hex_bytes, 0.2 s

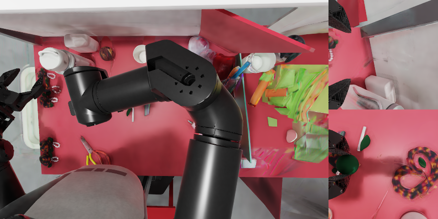R -189 775 -26, 1 100 -1, -25 1 97, 37. L -537 723 76, 21 58 78, 97 0 -26, 92. Camera 848, -4 99 -10, 100 4 0

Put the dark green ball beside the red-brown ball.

8258AA7B0800800800FFF800800800800800800000
